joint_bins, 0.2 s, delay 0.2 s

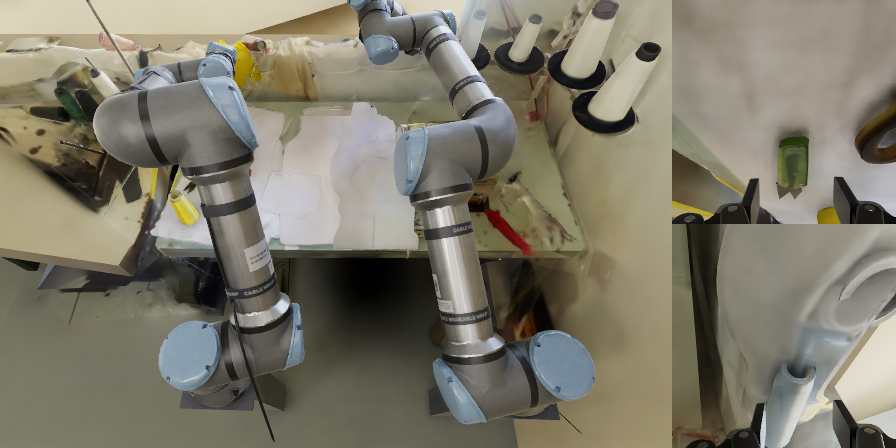R joints 104 -27 31 -114 -131 -91, 916 -149 187, 41 -57 -71, 91 24 34, 50. L joints -74 -131 -78 -93 116 35, 563 470 46, -57 29 -77, -46 -89 1, 54. Camera -123 50 939, 48 3 -88, 3 -100 -2

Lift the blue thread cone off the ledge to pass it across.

127 129 128 126 128 127 144 128 128 128 128 128 128 156
